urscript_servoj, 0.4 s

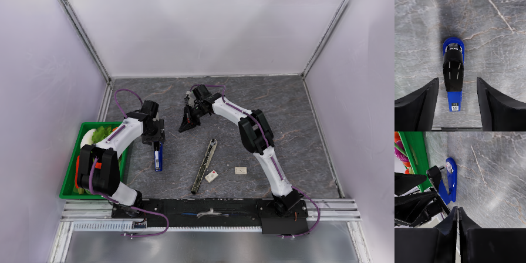R joints 35 142 117 -36 -46 38, 357 123 72, -14 80 -59, 11 -58 -81, 0. L joints -13 88 59 -43 -4 -19, 292 233 77, 32 -1 -95, 10 -99 4, 48. Camera -162 16 963, 49 3 -87, 0 -100 -3
servoj([0.6161, 2.4833, 2.0473, -0.6236, -0.8010, 0.6593]) # right
rq_move(255) # right
servoj([-0.2315, 1.5394, 1.0315, -0.7575, -0.0627, -0.3395]) # left
rq_move(102) # left

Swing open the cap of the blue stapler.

servoj([0.6124, 2.4788, 2.0418, -0.6252, -0.8000, 0.6600]) # right
servoj([-0.2393, 1.6404, 0.9521, -0.6690, -0.0663, -0.3364]) # left
rq_move(100) # left
